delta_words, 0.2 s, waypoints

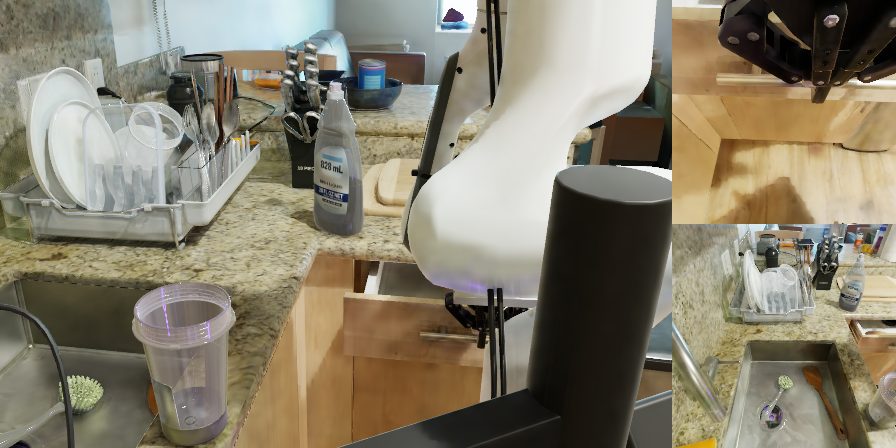R 232 564 870, 3 99 17, 99 -1 -12, 0. Camera 644, 0 39 92, 100 0 0

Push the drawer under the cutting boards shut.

R right 6 down 13 away 63 tipaway 7 cw 1
